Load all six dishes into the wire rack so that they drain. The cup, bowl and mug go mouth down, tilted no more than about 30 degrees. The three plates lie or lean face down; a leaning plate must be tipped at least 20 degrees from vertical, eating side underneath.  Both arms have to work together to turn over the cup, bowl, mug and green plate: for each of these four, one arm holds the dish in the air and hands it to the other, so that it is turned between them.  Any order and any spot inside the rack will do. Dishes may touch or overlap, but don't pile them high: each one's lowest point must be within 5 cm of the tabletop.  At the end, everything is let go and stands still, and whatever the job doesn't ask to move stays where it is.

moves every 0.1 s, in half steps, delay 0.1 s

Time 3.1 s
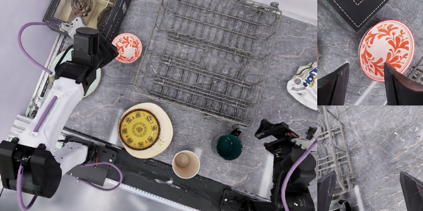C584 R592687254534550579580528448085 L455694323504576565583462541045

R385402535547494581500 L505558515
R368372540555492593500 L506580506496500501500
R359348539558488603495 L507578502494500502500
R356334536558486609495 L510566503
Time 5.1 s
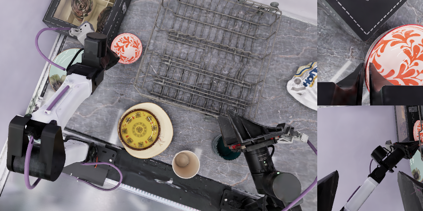C584 R542644262474506596496600493079 L456708325502578563583463542005

L499494496
L496492489500502500496
L492486475
L487482460498502501496
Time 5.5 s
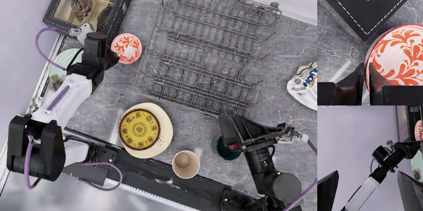C584 R542643262474505596496600493079 L456708325502578563583463542005

R500504500 L481476443
L477470432
L478464427496502499496
L479462425494502500496
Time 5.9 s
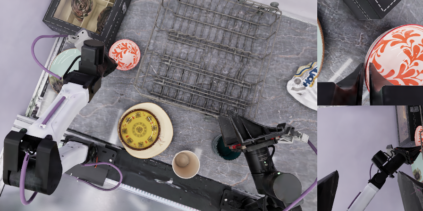C584 R542643262474505596496600493079 L454707317502578562583464543005

L486448429489500493496
L491438429485498486496
L508410436477494470496
L523378448472490455496
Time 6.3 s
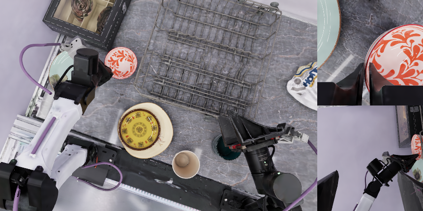C584 R542643262474505596496600493079 L452700307503580559582465544005

L556358454466488438496
L583360445458490426496
L619388420441498421496
L641412404426504419496
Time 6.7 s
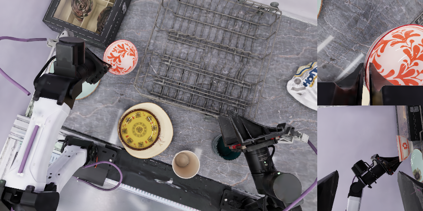C584 R542643262474505596496600493079 L458680305519583552569451553005

L658424394417510423496
L671418387414514421496
L670400390413514424496
L665386394411512424496
